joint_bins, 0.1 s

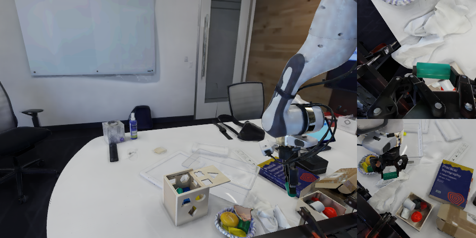R joints 41 22 -32 -151 23 151 109, 337 13 160, -28 -4 -96, 80 -56 -21, 61. Camera -147 609 661, 90 -28 -35, -29 -96 3

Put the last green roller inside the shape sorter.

130 128 132 131 126 128 124 60
